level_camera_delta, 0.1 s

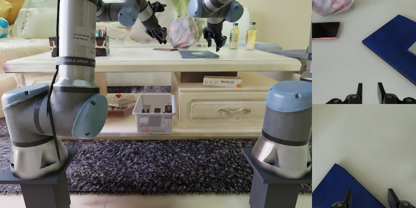R 309 102 1212, 16 82 55, 59 36 -72, 56. L 35 68 1206, 48 73 49, 71 1 -70, 26. Camera 277, 0 33 94, 100 1 0

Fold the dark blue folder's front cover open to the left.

R500500500500500500499 L569539495501504497501
